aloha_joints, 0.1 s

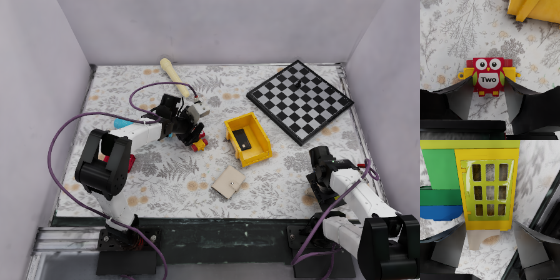R joints 4 60 25 -52 25 79, 136 -336 19, 9 -42 -90, -97 -24 2, 78. L joints -21 102 59 -9 25 29, 369 101 57, 37 -60 -71, -85 -52 -1, 50. Camera -174 35 950, 50 1 -87, -1 -100 -1
[-0.375, 1.776, 1.036, -0.162, 0.437, 0.505, 0.54, 0.071, 1.049, 0.443, -0.902, 0.431, 1.370, 0.84]

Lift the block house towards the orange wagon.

[-0.370, 1.778, 1.019, -0.166, 0.443, 0.507, 0.08, 0.080, 1.045, 0.441, -0.897, 0.433, 1.382, 0.40]
